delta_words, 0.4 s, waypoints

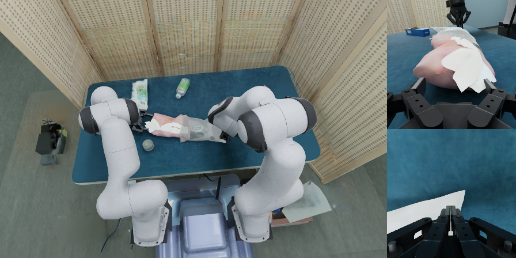R 141 1149 567, -27 96 -1, 6 0 -100, 1. L -281 1156 664, 96 25 -10, -13 10 -99, 82. Camera 1194, -2 88 47, 100 2 0

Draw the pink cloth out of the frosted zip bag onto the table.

R right 2 down 5 near 2 tipright 1 close 1 L right 8 near 1 tipaway 0 open 1
